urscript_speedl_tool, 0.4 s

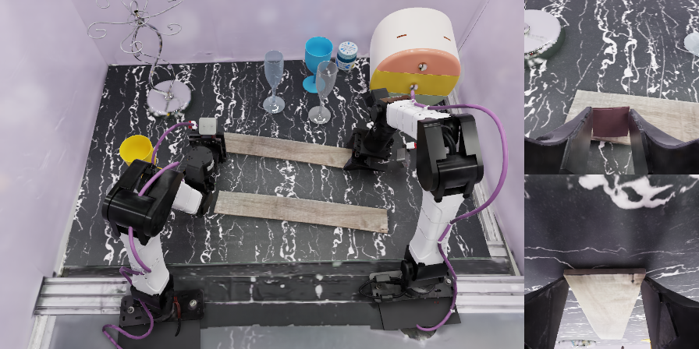R 227 950 563, -14 99 1, -18 -1 -98, 68. L -165 886 600, 2 14 99, 100 1 -2, 36. Camera 962, -3 88 47, 100 3 0

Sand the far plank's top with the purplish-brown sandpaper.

speedl(in_tool([0.003, 0.000, 0.025, 0.00, 0.00, 0.00]), a=5) # right
rq_move(114) # right
speedl(in_tool([-0.022, -0.005, 0.021, -0.02, -0.04, 0.00]), a=5) # left
rq_move(255) # left
